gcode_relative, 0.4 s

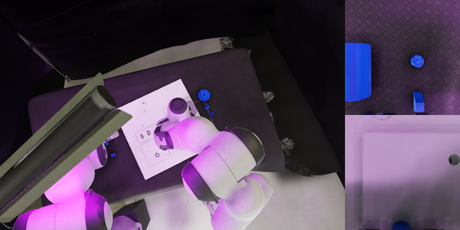R 409 -158 41, 0 0 -100, 13 -99 -1, 31. L 417 220 66, -2 0 -100, 13 -99 0, 15. Camera 194 -61 1257, 20 -7 -98, -32 -95 0

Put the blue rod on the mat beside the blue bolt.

T1 G91 G1 X-1.3 Y-0.3 Z-0.6 A0.0 B0.0 C0.0 S31.4
T2 G91 G1 X-4.2 Y-10.9 Z-1.2 A-0.2 B-0.2 C0.4 S23.6
